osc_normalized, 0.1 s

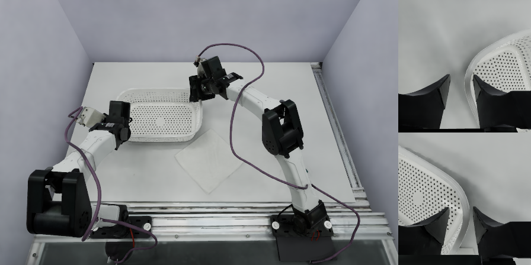R 504 52 78, 49 51 -70, 45 -84 -30, 44. L 314 358 93, 44 57 -69, 89 -39 25, 44. Camera -114 43 856, 50 -1 -87, -1 -100 0

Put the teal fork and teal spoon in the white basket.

[0.000, 0.000, 0.000, 0.000, 0.000, 0.000, -0.05, 0.000, 0.000, 0.000, 0.000, 0.000, 0.000, -0.04]
